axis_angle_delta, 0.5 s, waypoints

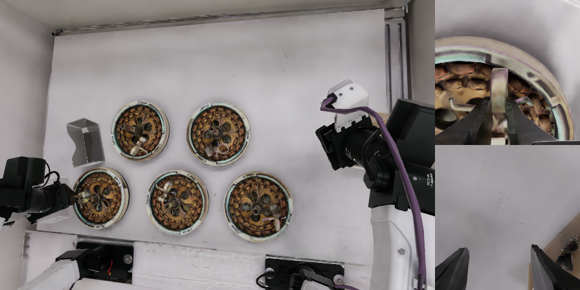R 352 -350 144, 47 30 -83, 52 -85 -1, 45. L 185 370 81, -21 38 -90, 89 45 -2, 9. Camera 292 -197 698, 9 19 -98, 2 -98 -19

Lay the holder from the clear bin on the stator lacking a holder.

right position: 0.0 0.0 0.0; rotation: -0.38 -0.91 -0.15 0.1; gripper: 4.6
left position: -0.2 -0.1 -0.3; rotation: 0.71 -0.01 -0.71 0.6; gripper: 2.8
